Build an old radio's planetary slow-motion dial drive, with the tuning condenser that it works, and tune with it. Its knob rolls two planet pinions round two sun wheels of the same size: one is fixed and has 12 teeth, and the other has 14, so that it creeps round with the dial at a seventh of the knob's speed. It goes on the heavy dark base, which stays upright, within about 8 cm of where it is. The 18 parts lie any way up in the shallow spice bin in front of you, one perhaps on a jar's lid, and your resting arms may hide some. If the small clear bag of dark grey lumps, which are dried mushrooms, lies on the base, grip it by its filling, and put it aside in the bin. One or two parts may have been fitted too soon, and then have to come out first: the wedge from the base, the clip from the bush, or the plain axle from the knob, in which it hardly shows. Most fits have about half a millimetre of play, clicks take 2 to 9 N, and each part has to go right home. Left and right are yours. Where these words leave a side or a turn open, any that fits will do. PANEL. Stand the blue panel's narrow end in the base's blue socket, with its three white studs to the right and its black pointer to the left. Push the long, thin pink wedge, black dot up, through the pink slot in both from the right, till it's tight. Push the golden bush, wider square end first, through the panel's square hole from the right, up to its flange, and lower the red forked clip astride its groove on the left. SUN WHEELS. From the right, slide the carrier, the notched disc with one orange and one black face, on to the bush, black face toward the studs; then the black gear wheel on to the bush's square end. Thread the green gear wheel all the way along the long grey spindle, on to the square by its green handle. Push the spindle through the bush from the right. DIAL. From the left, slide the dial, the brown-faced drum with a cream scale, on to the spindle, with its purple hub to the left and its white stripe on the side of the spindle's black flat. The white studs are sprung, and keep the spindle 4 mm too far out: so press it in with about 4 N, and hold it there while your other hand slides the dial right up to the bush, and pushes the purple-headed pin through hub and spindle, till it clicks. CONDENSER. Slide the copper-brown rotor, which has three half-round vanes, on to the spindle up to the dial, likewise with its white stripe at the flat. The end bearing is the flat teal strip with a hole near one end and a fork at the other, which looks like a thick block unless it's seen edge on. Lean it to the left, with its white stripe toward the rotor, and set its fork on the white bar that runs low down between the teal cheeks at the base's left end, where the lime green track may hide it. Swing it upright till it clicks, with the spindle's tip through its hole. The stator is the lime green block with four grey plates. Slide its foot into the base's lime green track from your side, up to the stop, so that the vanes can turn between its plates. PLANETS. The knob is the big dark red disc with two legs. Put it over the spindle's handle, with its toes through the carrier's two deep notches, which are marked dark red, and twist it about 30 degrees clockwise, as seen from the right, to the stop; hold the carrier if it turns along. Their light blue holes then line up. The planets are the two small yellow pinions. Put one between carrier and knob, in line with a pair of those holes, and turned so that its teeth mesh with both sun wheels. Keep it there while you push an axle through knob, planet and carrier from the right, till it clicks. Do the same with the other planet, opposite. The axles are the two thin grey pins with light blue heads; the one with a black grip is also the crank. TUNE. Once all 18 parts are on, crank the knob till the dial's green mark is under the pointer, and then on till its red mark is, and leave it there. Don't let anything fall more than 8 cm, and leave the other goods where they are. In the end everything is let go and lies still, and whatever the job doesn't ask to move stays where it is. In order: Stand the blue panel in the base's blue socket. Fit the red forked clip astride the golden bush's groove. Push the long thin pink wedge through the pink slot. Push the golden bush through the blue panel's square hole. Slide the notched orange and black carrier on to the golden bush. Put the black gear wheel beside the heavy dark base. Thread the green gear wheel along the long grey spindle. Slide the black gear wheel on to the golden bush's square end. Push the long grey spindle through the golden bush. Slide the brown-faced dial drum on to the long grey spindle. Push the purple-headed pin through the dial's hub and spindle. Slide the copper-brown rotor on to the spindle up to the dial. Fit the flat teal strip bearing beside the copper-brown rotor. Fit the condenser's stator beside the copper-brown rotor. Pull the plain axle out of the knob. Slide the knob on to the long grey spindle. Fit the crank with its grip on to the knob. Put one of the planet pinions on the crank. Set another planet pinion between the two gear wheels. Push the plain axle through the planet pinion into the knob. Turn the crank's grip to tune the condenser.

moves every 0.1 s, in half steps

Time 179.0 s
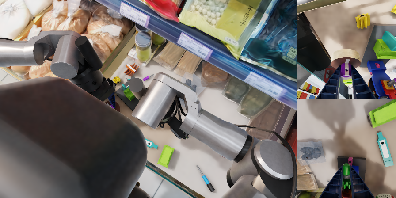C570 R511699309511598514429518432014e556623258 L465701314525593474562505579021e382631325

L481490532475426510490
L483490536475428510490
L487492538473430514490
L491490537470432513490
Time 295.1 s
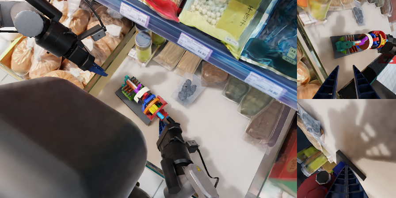C570 R511715308482557580462571441000e552647198 L461683341560579486549451428030e368597325

L490500507e492506491
hold
hold
hold
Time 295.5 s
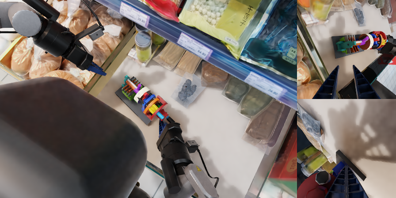C570 R511715308482557580462571441000e552647199 L460683341560579487549451428030e367598324

R495498503
R491498508
R489498512
R487498513
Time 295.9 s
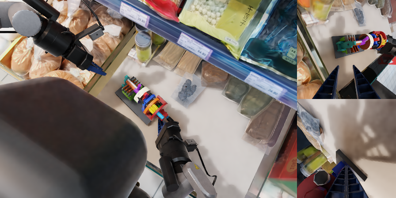C570 R510715310482558580462571441000e551647200 L460683341560579487549451428030e367598324

R486498512
R480494514
R482492512
R487490509
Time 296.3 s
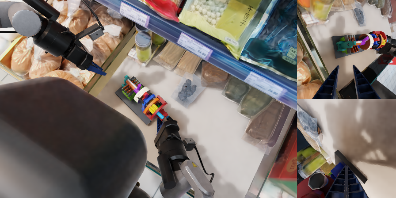C570 R509717311483559579462570440000e551648201 L460683342560579487549451428030e367598324

R496488501
R503488493
R506490491
R507494493
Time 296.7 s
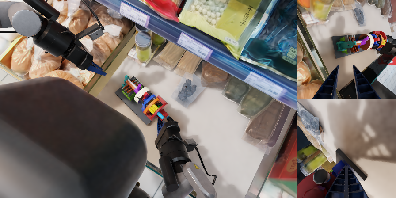C570 R510715309482557580462571441000e551647200 L460683342560579487549451428030e367598324

R505500494
hold
hold
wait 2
R504494492
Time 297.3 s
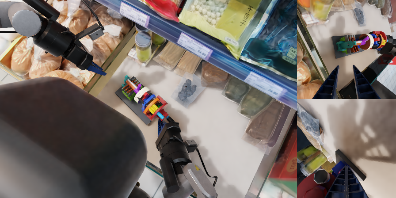C570 R510715309482557580462571441000e552646198 L460683342560579487549451428030e367598324

R508488483
R517474462496502501500
R527458443492506503500
R529442461474518508500
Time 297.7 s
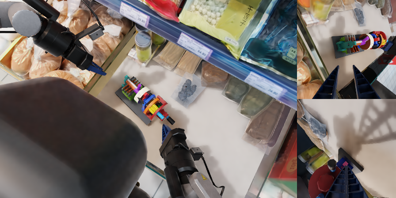C570 R515709300485563576457565438000e557639195 L460683342560579487549451428030e367598324

R525432483456528513500
R519412506456526513526
R520414508456528513526
R525418515457528522517e535462583
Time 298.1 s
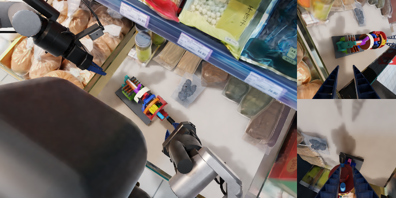C570 R519695297489586550435532431025e568629208 L460683342560579487549451428030e367598324

R527422518458528531500e527458571
R537448518464526544500
R538470520474522554500
R542504508483518557500
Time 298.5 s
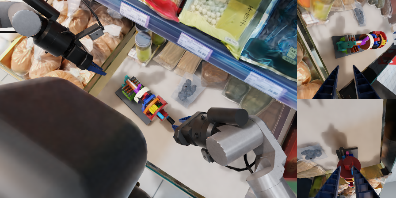C570 R523687299462587531422488439026e571623214 L460683342560579487549451428030e367598324

R534522508496514558500
R529542500498514557500
R523544501502512557500
R519546499504510555500
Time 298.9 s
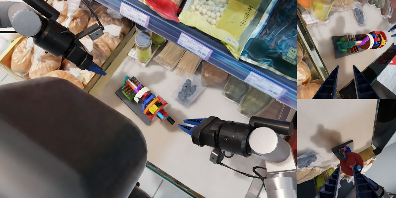C570 R528693299432564535430457442026e566632212 L460683342560579487549451428030e367598324

R517546500504510555500
R496546512504508548500
R477546523504508541500
R468528524501504523500
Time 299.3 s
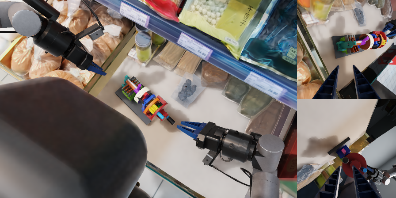C570 R526702301417538540445439443026e557644223 L460683342560579487549451428030e367598324

R473516521499502506500
R486504512
R494500502
hold
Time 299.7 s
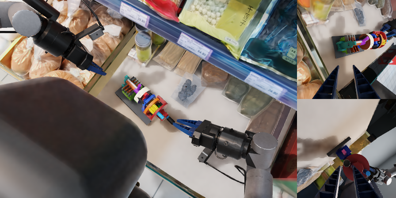C570 R524703303417537541445438444026e555646225 L460683342560579487549451428030e367598324

hold
R489504505
R481508508
R477508509
R477508509
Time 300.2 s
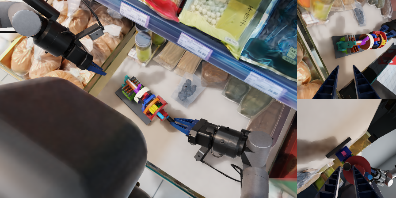C570 R521705305417537541445439444026e554647226 L460683342560579487549451428030e367598324

R481506508
R485506506
R492504503500500500475
R496502501498500501475
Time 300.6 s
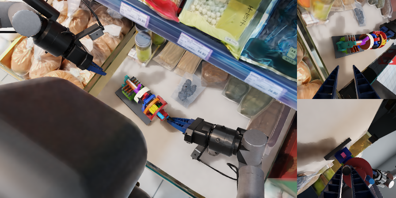C570 R518705306417537541445438444015e553647226 L460683342560579487549451428030e367598324

R498500501498500501486
R500500500500500500486
R500500500500500500486
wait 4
R497502495
R493504493
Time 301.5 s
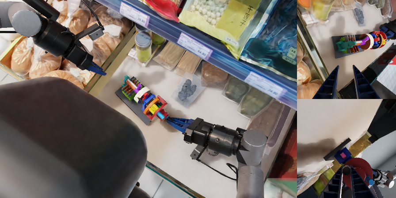C570 R518706306417537541445438444015e553648225 L460683342560579487549451428030e367598324

R485504486
R481504479
R478498474
R476492475
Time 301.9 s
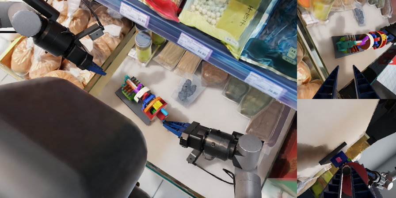C570 R514706302417537541445438444015e553648220 L460683342560579487549451428030e367598324

R480484477
R481478479
R487472485
R489468488
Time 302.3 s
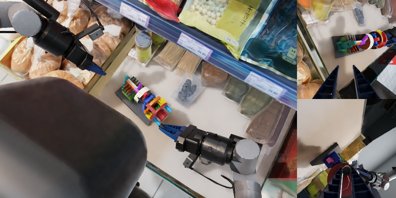C570 R510701298417537541445438444015e554647213 L460683342560579487549451428030e367598324

R497466495
R500464500
R507466507
R511466512
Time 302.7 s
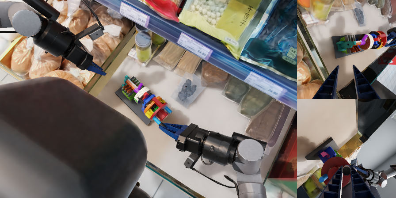C570 R511695298417537540445437445015e556645211 L460683342560579487549451428030e367598324

R517470518
R520474523
R525482526
R528488527
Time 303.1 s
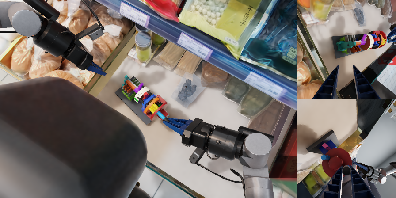C570 R514691301416537540446437444015e558644213 L460683342560579487549451428030e367598324

R527498530
R527506530
R524514525
R519520521
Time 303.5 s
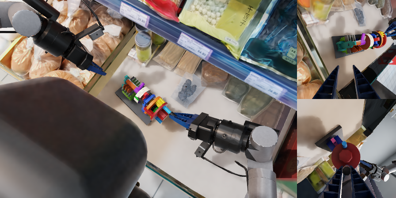C570 R520692307416537541445438444015e558644221 L460683342560579487549451428030e367598324

R514526517
R512530514
R506532508
R502534503
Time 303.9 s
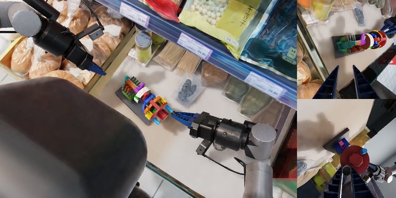C570 R521699309417537541445438444015e556645227 L460683342560579487549451428030e367598324

R496532498
R493532493
R487526487
R483524482
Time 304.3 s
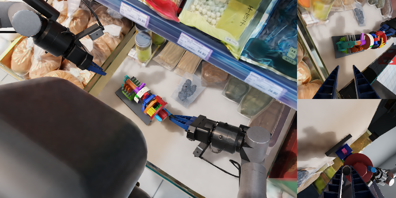C570 R520704307417537541445438444015e553647228 L460683342560579487549451428030e367598324

R485516486
R488510489
R494504495
R498502497
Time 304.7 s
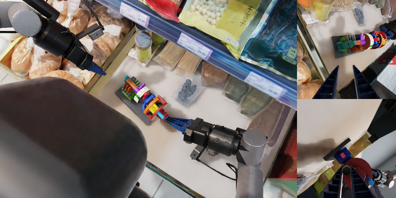C570 R518706306417537541445438444015e553648226 L460683342560579487549451428030e367598324

hold
hold
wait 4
R498502497
R495504493
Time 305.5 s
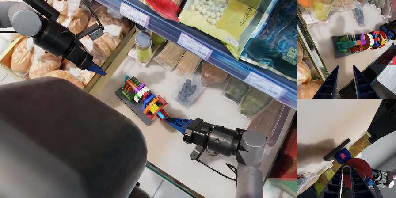C570 R517706305417537541445438444015e553648225 L460683342560579487549451428030e367598324

R487504485
R479504480
R476498475
R476490475
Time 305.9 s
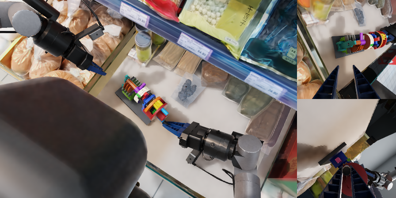C570 R513706302417537541445438444015e553649219 L460683342560579487549451428030e367598324

R480482477
R482476481
R487470485
R490466490
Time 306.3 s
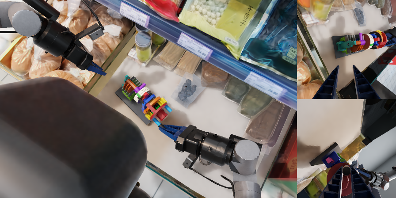C570 R510702298417537541445438445015e554648213 L460683342560579487549451428030e367598324

R498464497
R502464503
R510464510
R515466514
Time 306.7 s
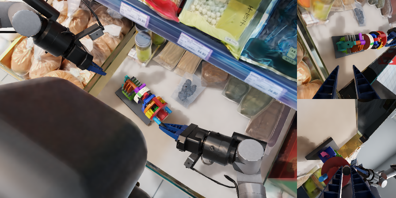C570 R511695298417538540445437445015e556645211 L460683342560579487549451428030e367598324

R519470521
R522474526
R527482530
R529490531
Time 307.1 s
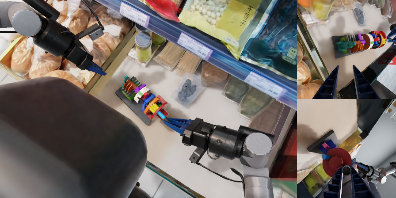C570 R515691302416537540446437444015e558644215 L460683342560579487549451428030e367598324

R529500531
R529508529
R524518525
R519522521
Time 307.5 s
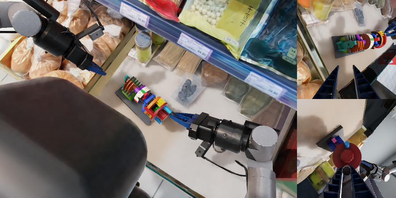C570 R520693307417537541445438444015e557644222 L460683342560579487549451428030e367598324

R513528515
R509530513
R503532505
R498532501
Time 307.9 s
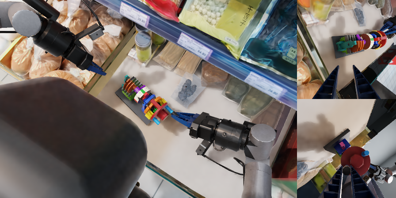C570 R521699309417537541445438444015e555646227 L460683342560579487549451428030e367598324

R492532496
R489530491
R485526486
R480522482
